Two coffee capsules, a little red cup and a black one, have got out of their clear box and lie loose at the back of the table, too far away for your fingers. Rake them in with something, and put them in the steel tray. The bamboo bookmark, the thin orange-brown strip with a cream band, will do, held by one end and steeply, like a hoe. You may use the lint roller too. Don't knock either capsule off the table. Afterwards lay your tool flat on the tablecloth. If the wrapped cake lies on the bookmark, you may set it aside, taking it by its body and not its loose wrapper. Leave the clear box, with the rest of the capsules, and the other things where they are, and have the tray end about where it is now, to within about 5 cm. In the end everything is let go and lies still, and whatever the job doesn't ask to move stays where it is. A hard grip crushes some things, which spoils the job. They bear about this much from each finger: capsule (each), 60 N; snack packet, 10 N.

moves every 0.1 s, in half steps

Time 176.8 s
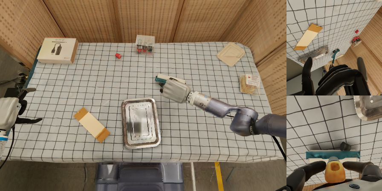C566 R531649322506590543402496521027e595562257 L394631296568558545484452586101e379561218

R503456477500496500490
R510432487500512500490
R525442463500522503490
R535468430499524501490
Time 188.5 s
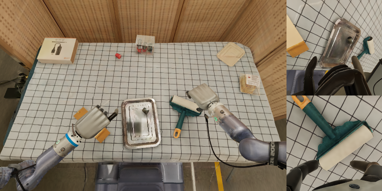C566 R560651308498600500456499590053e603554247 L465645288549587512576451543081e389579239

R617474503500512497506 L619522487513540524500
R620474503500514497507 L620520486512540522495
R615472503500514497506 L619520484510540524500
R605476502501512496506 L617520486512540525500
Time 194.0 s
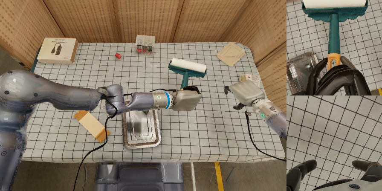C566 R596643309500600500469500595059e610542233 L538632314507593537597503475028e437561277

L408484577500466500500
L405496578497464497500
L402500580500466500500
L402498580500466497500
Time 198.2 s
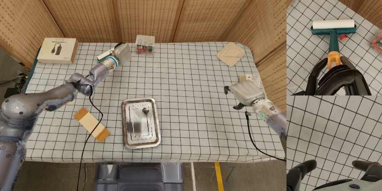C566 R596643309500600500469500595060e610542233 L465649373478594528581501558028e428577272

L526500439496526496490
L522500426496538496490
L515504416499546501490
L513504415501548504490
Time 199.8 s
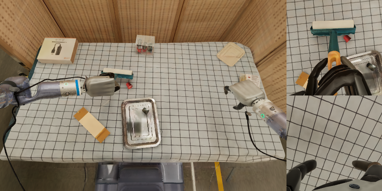C566 R596643309500600500469500595060e610542233 L459639327503595532599500489028e405557266

L446496503499474501490
L466496503497482500490
L486498503499492499490
L493500501
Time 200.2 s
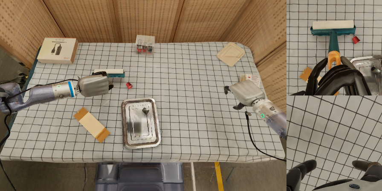C566 R596643309500600500469500595060e610542233 L453638328500595531600501499028e401554263

hold
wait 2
L482516513501486499490
L459532525503472497490
L462554510500474497490
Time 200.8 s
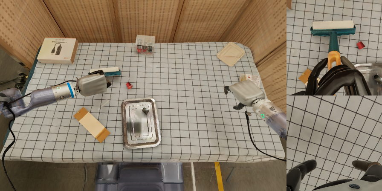C566 R596643309500600500469500595060e610542233 L449641330497594533600500508028e400557262

L479564496500482500490
L494574480500490500490
L501578473
L504584465496498501490
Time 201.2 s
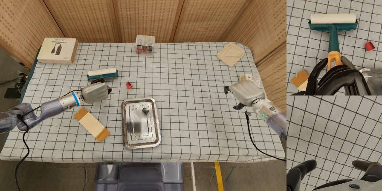C566 R596643309500600500469500595060e610542233 L447656328495594535599499516028e400571259

L507586462494500503490
L505582469493500501490
L504578473
L504562482
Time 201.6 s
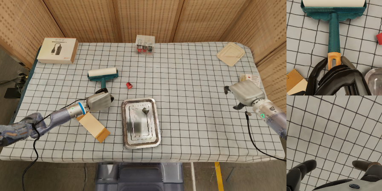C566 R596643309500600500469500595060e610542233 L447671323494594533599501517028e404583256

L504550484
L504532490496500501490
L504522490
L503514494497500500533
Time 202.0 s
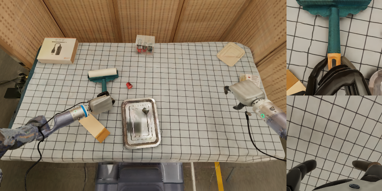C566 R596643309500600500469500595060e610542233 L448676322493595532599501517031e407589255

L501508496497500500533
L501506496499500501518
L500504494499500501505
L501504496
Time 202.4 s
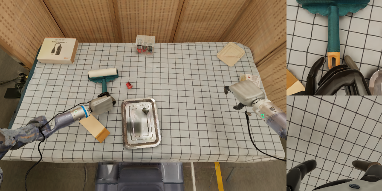C566 R596643309500600500469500595060e610542233 L448677322493595531599502517049e407589255

hold
hold
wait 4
L509466508494498497500
L514430517491494494500
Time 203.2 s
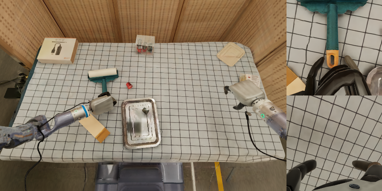C566 R596643309500600500469500595060e610542233 L449673322494596528598501518049e406584257

L522426546486484492500
L530450558474476489500
L543468565470474488506
L545478566467474488506
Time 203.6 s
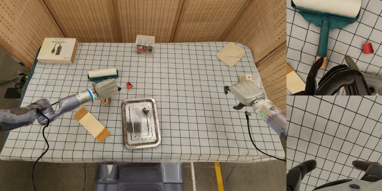C566 R596643309500600500469500595060e610542233 L457664332500600507594498535050e408572265

L545488563466474486507
L543492567469474486506
L540496556472476489506
L537498548477480492505
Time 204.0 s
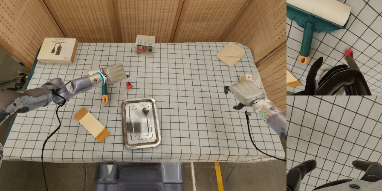C566 R596643309500600500469500595060e610542233 L465663344512598484585498553054e419569272

L524498535486488495500
L516500521493494499500
L506502508
hold
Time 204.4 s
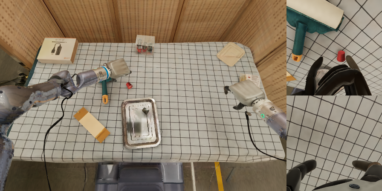C566 R596643309500600500469500595060e610542233 L468663348515597479582500557054e425569274

hold
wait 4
L528516486
L556532471
L560546467
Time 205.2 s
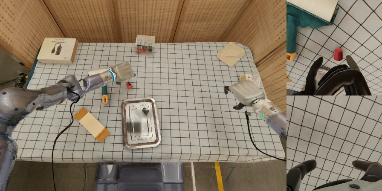C566 R596643309500600500469500595060e610542233 L475667345514597480583500556055e427572273

L538550478
L515546490
L507540496
L501528499
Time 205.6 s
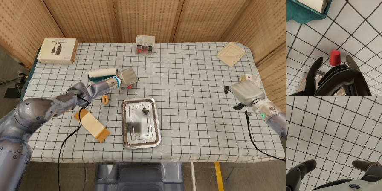C566 R596643309500600500469500595060e610542233 L478676343515597479582500557055e431580271

L503518497
L501506499500502500460
L500502500500502500460
L500500500500500500468
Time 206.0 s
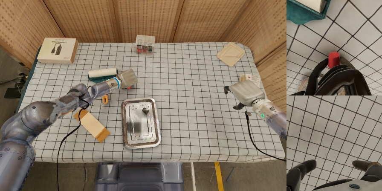C566 R596643309500600500469500595060e610542233 L478678343514597479582500557023e433583271

L503498500500500500482
L503498500499500499482
L501498501499500499482
hold
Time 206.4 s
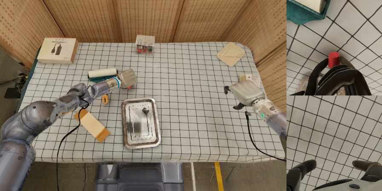C566 R596643309500600500469500595060e610542233 L478678343515597478582500557023e432582271

hold
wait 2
L503470483500496500490
L504440467500494500490
L508438469500480492490
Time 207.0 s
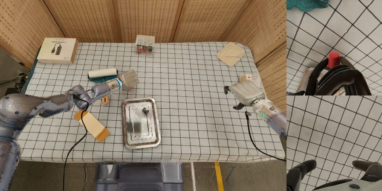C566 R596643309500600500469500595061e610542233 L480670339513598482582500557023e425575272

L501468462497474494490
L512478431491466492490
L504484448491470494490e510464515
L496492435493460499490e534478519
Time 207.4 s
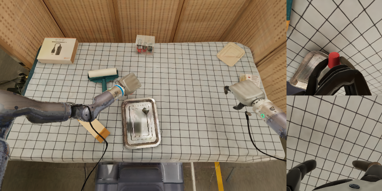C566 R596643309500600500469500595061e610542233 L482666330518597482573499568023e421571272

L503494417497450500490
L512508405497452497490
L509518414499458499490
L508532435500474500490
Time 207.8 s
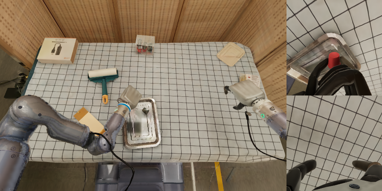C566 R596643309500600500469500595061e610542233 L484668311523597488547500588023e431579272

L509544450499486499490
L500542477500494500490
L498536490
L499522499
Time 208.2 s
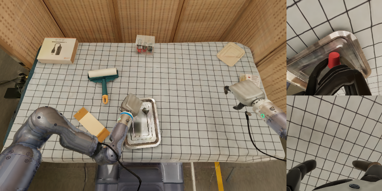C566 R596643309500600500469500595061e610542233 L485675306523597489543500590023e435587268

L500514497
L499506501500500500534
L497504500500498500534
L497502500500498500523
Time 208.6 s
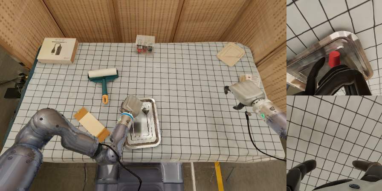C566 R596643309500600500469500595061e610542233 L485677306523597489543500590043e436588268

L499502501500500500506
hold
hold
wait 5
L490468502500504500500
